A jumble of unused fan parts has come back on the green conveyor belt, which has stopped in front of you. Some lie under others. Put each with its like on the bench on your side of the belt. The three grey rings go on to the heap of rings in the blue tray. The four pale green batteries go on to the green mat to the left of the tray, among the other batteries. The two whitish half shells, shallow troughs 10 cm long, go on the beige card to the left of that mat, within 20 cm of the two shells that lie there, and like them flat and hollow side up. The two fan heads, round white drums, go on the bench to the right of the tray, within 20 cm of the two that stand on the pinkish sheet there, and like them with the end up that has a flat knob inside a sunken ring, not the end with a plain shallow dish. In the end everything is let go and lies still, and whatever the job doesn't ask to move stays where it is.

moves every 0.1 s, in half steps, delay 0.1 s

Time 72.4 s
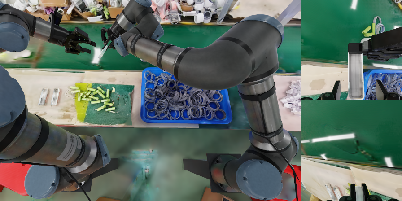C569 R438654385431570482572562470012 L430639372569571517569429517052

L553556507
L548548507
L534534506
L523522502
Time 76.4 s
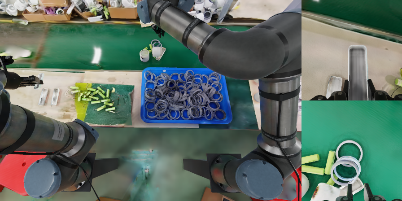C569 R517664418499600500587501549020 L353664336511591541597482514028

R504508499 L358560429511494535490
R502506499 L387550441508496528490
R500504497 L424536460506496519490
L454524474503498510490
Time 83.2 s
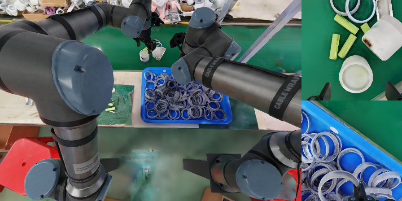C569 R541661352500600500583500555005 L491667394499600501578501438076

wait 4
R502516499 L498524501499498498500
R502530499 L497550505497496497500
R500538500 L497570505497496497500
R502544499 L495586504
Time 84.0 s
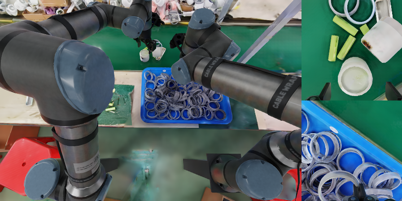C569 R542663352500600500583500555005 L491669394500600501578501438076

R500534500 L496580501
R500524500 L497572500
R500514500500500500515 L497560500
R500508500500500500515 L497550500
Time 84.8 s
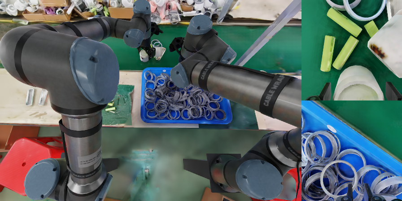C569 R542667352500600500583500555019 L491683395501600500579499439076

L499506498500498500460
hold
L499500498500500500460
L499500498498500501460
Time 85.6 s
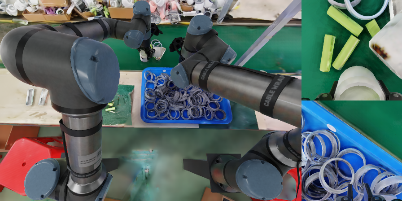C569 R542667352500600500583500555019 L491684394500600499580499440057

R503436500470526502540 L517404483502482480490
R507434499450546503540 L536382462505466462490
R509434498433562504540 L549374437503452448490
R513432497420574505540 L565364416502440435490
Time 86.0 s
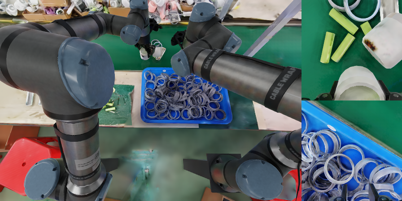C569 R542660351499599489588506547041 L492675392508600500584493445057

R513428497413582506528 L578358400503430426490
R514426498409586507517 L587358387502424419490
R513424500407588505517 L592358377504422415490
R514422501406590507500 L598364372503420414490
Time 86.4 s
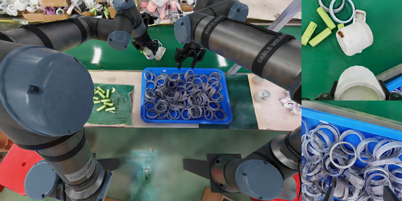C569 R544652351488590458597519512074 L501660381535593507590468470057

R513422502406590507500 L602368366504420412490
R514422504406590507500 L608376364504420412490
R514422504406588507500 L613384362504420412490
R512428505410584505500 L622398362503422414490
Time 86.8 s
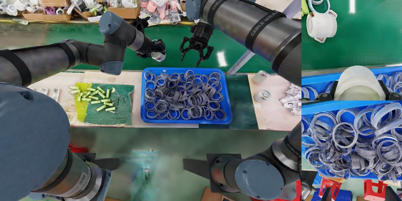C569 R546642350465568435593518468076 L513645366560576526578438499057

R510432505416578506500 L627412366503422414490
R507444502430566504500 L629440383504428418490
R504456502443554504500 L627468403503434424490
R501472502460538502500 L608496432502444435490
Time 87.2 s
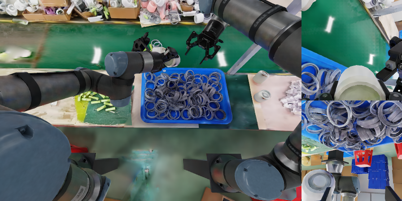C569 R547634350442543431577503437076 L528635352569552549550416519057

R500484500474524501500 L589514456502454446490
R500494500484514500500 L559516474502470462490
R500498500492506499500 L538510486501482476490
L520504493501490486490
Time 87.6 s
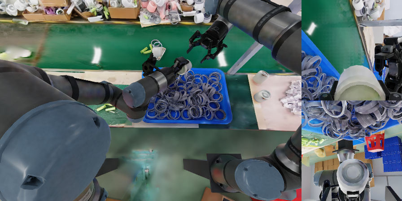C569 R547631350433534434569495428076 L539636345568536564525407526057

L512500498502496493490
L507498499
L506496500
L503496500
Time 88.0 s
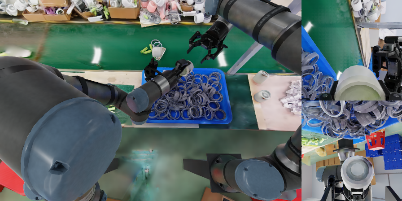C569 R547631350432532434568493427076 L541637345568533566520406527057

L503496500
hold
hold
hold
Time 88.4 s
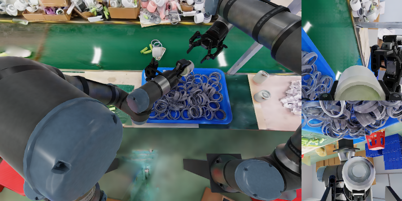C569 R547631350432532434568493427076 L541637345568532566519405526057

hold
R491508487
R482516473501498502500
R468524456
R456528445
R453526445
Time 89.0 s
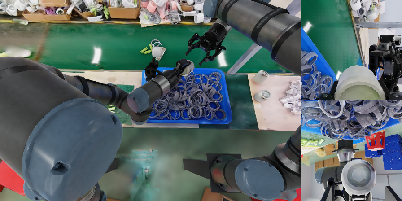C569 R545633348433533434569494428076 L541636345568532566520406526057

R453524448
R461520457
R467516465
R478510474
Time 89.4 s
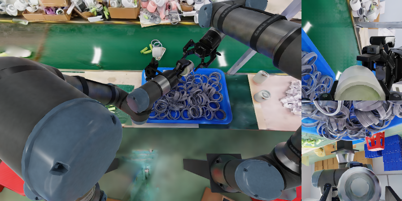C569 R540636342433533433569494428076 L541636345568532566520405526057

R486504483
R491502489
R495500494
R497498497500500500460
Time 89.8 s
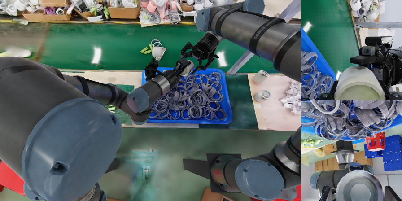C569 R538637340433533433569494428076 L541636345568532566520405526057

R497498497500500500460
R500498497500500500460
hold
R500500500500500500460
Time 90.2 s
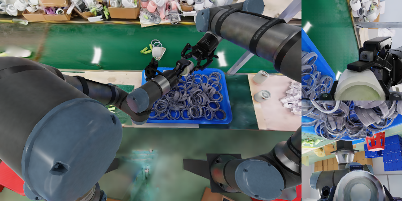C569 R538637339433533433569494428060 L541636344568532566520405526057

R500500500500500500460
R500500500500500500460
R500500500500500500460 L500502500500500500525
L500502500500500500525
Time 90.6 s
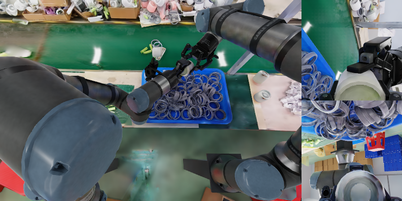C569 R538637339433533433569494428057 L541636344568532566520405526057

L500500500500500500525
L500500500500500500525
L486494486498500501525
L470488471498500501509
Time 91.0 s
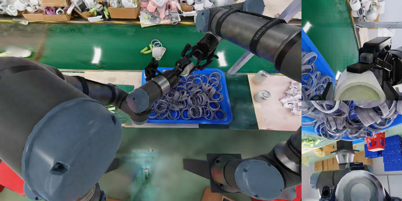C569 R538637339433533433569494428057 L541636344568532566520405526077

R516492515 L451478455
R530486529 L441468443
R537484510505502490490 L432452435
R541488486510504481490 L428438430
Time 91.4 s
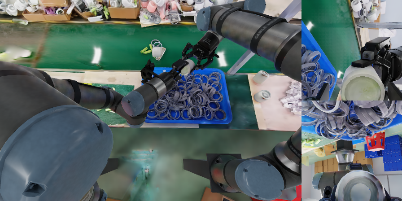C569 R539636340433533434569494428057 L536634340568533566520406527081

R534500429519508460490 L434436435
R528508379529512444490 L442438441
R538520341537516432490 L459456458
R549530320540518424490 L475470474
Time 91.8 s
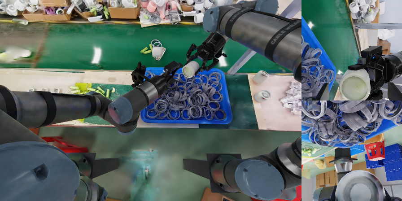C569 R543635334437546437566490426057 L529627332568533566520406527081

R585540325545518420490 L486484486
R615546339545520417490 L494492492
R653552378547520416490 L497496497
R682554414547520416490
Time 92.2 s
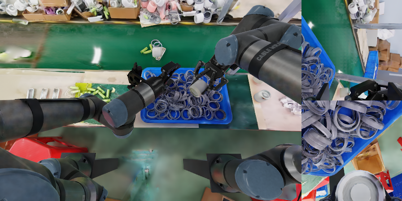C569 R552639312454574452557483419057 L526624330568533566520406527081

R701556458547520416490
R711556492547520416490
R715558525545520414490
R715558546545520414490
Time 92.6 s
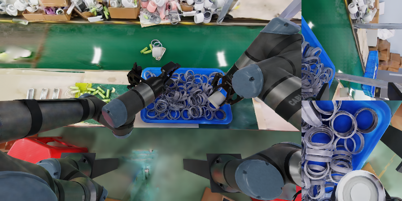C569 R575646305481594470543481412057 L526624330568533566520406527081

R709560567545518414490
R705562581545518414490
R697570593545518414490
R691576598545518414490
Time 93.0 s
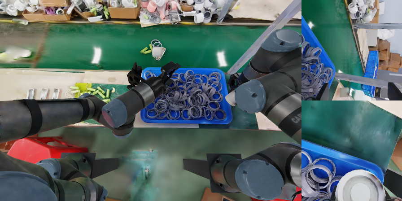C569 R600654312514598489530485406057 L526624330568533566520406527081

R668582593542516420490
R646586586540516427490
R612578567533512440490
R585570551525510452490
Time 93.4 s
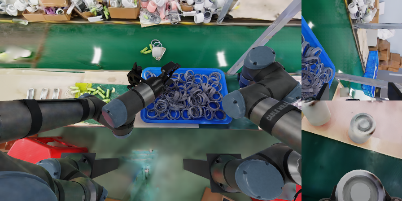C569 R621664323546589504519494402057 L526624330568533566520406527081

R556550531517506467490
R534532518510504481490
R518518509505502488490
R510510505503500495490
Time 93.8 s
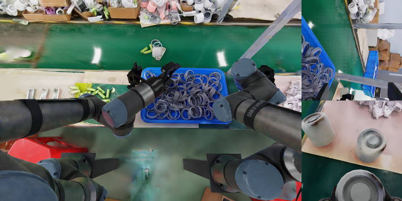C569 R629670328559580509516500401057 L526624330568533566520406527081

R504506502
R501504502
hold
hold
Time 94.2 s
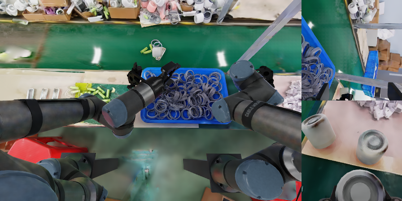C569 R630671328561579510516501401057 L526624330568533566520406527081

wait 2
R500516500498500504490
R500532500498500507490
R499542498498500507490
R499546498498502507490
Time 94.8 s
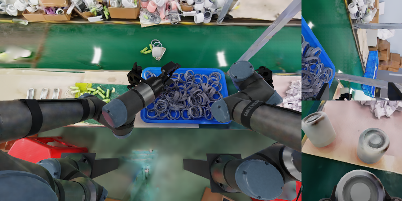C569 R629673329560579510516500401057 L526624330568533566520406527081

R500542500
R502538499
R502528499
R502518499
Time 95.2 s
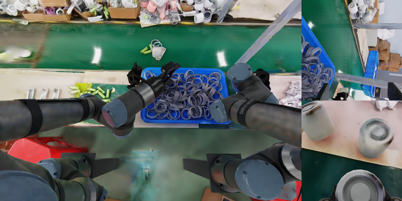C569 R629678329558581509515500401057 L526624330568533566520406527081

R502512499500500500515
R500506500500500500515
R500504500500500500515
R500502500500500500515
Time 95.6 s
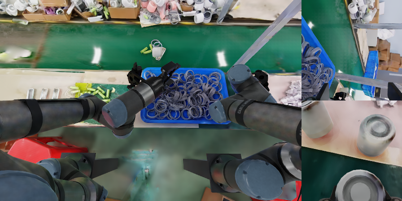C569 R630680329558581509515500401058 L526624330568533566520406527081

R500500500500500500512
hold
hold
R500476500 L482496500497500503500
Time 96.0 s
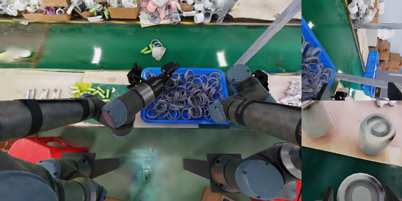C569 R630680328558581509515500401072 L526624330568533566520406527081

R500452500 L462494498494500508500
R498426501 L432496500488500513500
R497406503 L408498500483500520500
R466404519 L384506499478500524500
R436404533504500499500 L366512496474502528500
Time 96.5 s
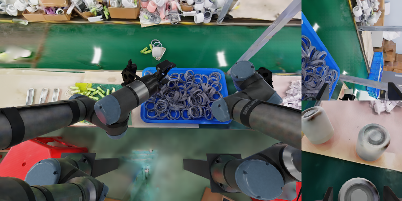C569 R629673328558581509515500401072 L519624330566539564525408531081

R389414555506502498500 L350522496471502530500
R354422572507502496500 L340528494468502533500
R326434585509502495500 L333534495468502533500
R308442592509502495500 L332536493466502534500
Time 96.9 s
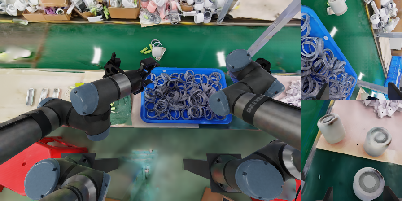C569 R619663334559580510515501401072 L502626330560554559536416541081

R298454596509502492500 L329540493466502534500
R292462598509502492500 L330540492466502534500
R289470601509502492500 L329540493466502534500
R289474601509502492500 L329540493466502534500
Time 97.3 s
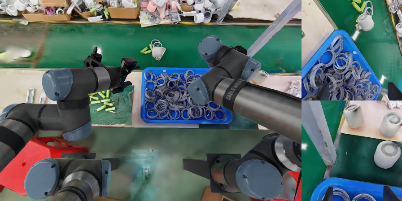C569 R595657346561578512514504401072 L481631330551570549548429552081

R287480602509502495500 L329542493466502534500
R287486602509502495500 L329542493467502536500
R287492602509504495500 L329542493467502536500
R289496603508504494500 L330544495467502536500
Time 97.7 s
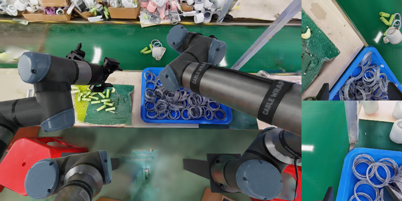C569 R570654358564576515514508401072 L461636330540583538558445560081

R289502603509504492500 L330544495466502537500
R290506605509502492500 L329546496464502535500
R291512606509502492500 L329548496464502535500
R293518608510502494500 L329548496464502535500
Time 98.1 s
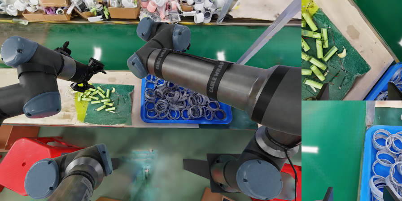C569 R545654371566573516513511401072 L441641329526593526565463566081

R295530611509502495500 L334548496466502534500
R298540611509502495500 L341546496468502533500
R318554607508502494500 L357542498472502529500
R339564600508502494500 L370540498475502526500
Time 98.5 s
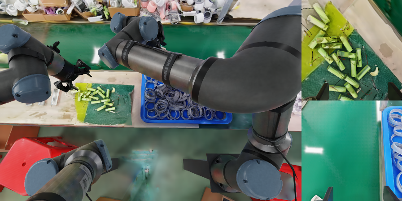C569 R520657384568571519512514402072 L421647329513598512570483570081

R378568582506502495500 L391534498480502522500
R411570565505502496500 L409530498483502520500
R444552542 L438520501488500513500
R468536527 L462512501492500509500
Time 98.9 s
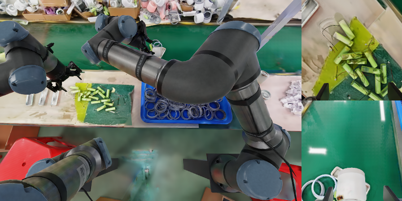C569 R504665395570569520512516402072 L407651328503600503571496570081

R483520514 L477506501495500504500
R491510508 L488502502
R495504504 L494500502
L496500501
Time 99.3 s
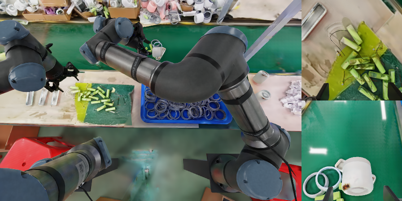C569 R502668397570568520512517402072 L404653328500600500571500570081

hold
hold
hold
hold
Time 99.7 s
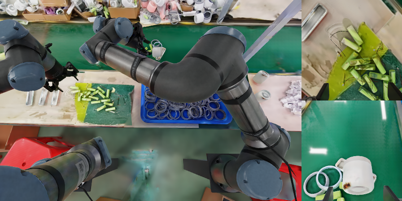C569 R501668397570568520511517402072 L403653328500600500571500570081

hold
R515518503500502500506
R529538504500502500506
R545552509500502500506
R556560513500502500506
R554556512
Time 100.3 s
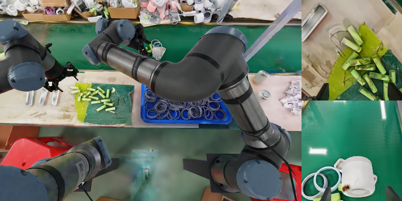C569 R504672398570568520511517402078 L403653328500600500571500570081

R550550513
R542540509
R533530508
R524520506
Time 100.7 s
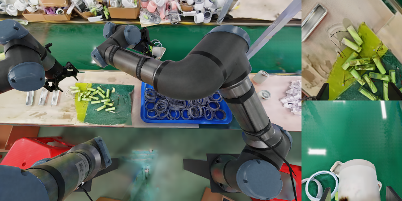C569 R510678399570568519510517402078 L403653328500600500571500570081

R517512504
R510506502500500500460
R507502502500500500460
R504500502500500500460
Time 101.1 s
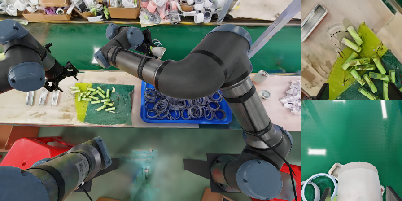C569 R512680400570568519510517402078 L403652328500600500571500570081

hold
R503500500500500500460
R503500500500500500460
R502500499500500500460
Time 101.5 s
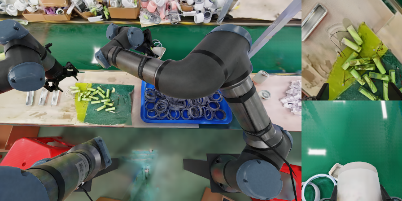C569 R512680400570568519510517402056 L403653328500600500571500570081

R500500500500500500460
hold
hold
R500476500 L513496510500504500460
R500454500 L528492518500510500460
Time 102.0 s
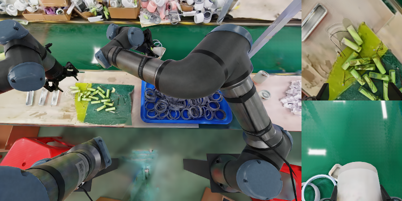C569 R512680400570568519510517402056 L403653328500600500572500570081

R509428482505506506490 L548490532500516500460
R515410469511510509490 L565488542500520500490
R538398431521522519490 L582490554500526500460
R558394398528530526490 L596494560500530500460
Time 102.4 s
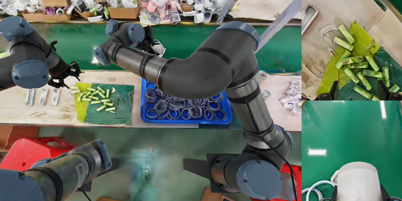C569 R513673398570569519508519402056 L408652331500600500575500566049

R583396372534536531490 L609498567500534500473
R603400355538540536490 L619502575500536500474
R622408347541544539490 L625506580500538500478
R633416345542544540490 L630508582498540501490
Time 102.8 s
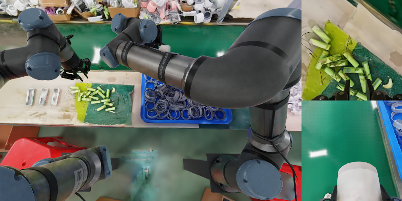C569 R522660385564575519492532405056 L421651339500600500583500555020

R646426347542546540490 L632510582498540501500
R654434351542546540490 L632512582498540501500
R664442356542546540490 L634514583500542500500
R670448361542546540490 L634516583500542500500
